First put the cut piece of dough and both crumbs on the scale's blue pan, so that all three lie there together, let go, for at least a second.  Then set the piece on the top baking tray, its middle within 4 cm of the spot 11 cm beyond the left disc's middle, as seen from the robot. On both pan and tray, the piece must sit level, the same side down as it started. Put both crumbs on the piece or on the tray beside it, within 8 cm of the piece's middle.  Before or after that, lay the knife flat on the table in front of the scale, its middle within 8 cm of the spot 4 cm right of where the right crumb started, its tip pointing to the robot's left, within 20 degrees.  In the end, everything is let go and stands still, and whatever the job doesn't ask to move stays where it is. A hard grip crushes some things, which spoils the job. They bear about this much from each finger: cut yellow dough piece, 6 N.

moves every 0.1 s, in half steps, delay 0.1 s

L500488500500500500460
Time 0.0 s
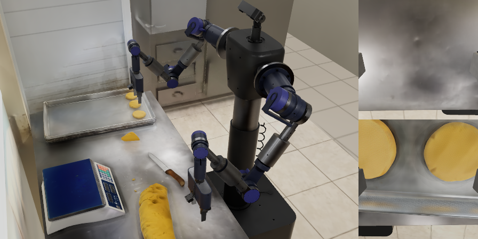C534 R435804747498600499465501594090e488789775 L519802522501600500465500594090e572789536

L503480503501500498460
L501476503501500498460
L501476503502500501473
L501480503502500501486
L501480503500500500495
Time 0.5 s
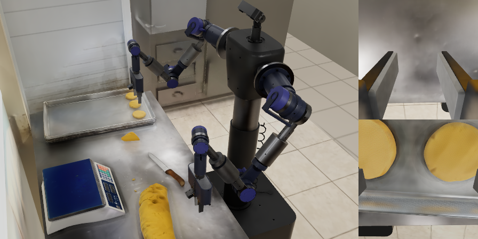C534 R435804747498600498465501594090e488789775 L519796522501600500465500594031e568787536

L501478503e488488485
L501476503e487486483
L502476501
L502480501
L501492503
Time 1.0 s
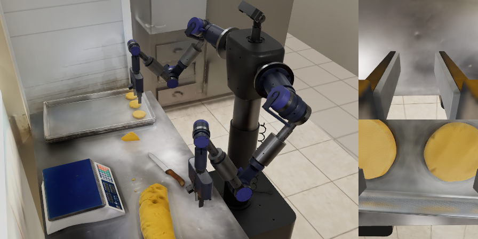C534 R435804747498600498465501594090e488789775 L519789522501600500465500594029e563784534

hold
L501504503
L501504503
L502504501
L494502504e497500501
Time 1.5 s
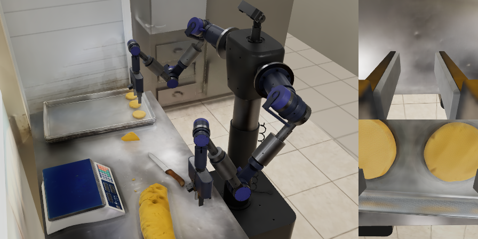C534 R435804747498600498465501594090e488789775 L519788522501600500465500594029e562783534

L473500516500504500500e489494502
L447500534501510503500e478488503
L423502553501516504500e471482504
L405504574501520504500e461476507
L393506595501520503500e452468508
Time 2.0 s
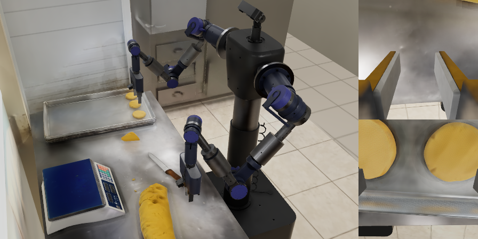C534 R435804747498600498465501594090e488789775 L506789530499600500473499596029e557780534

L391510613504522501500e445462510
L395516630504522501500e442458513
L402522641503518499500e439452516
L413530645504514495500e437446520
L427538642502510494500e439442522
